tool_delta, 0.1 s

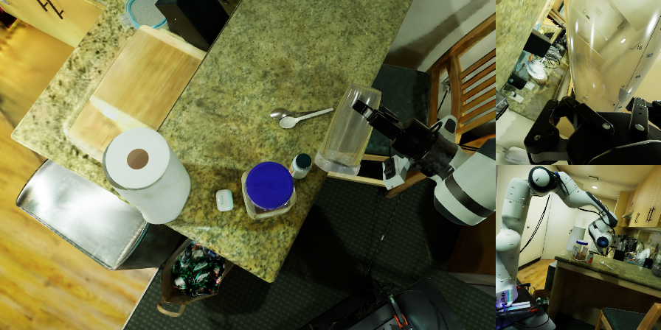R 233 704 331, -80 -9 60, -31 -78 -54, 76. Camera 997, 0 97 26, 100 0 0

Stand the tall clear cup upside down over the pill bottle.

R529515504485497481460
